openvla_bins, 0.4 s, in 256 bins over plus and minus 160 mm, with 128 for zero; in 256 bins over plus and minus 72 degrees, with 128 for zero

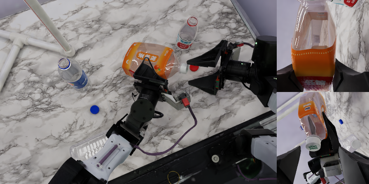R 158 -59 658, -86 -22 45, 18 70 69, 74. L 35 -79 693, 38 -86 33, 27 45 85, 43. Camera 777, 0 -24 -97

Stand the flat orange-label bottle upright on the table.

129 128 128 126 127 129 212 128 128 128 128 128 128 0
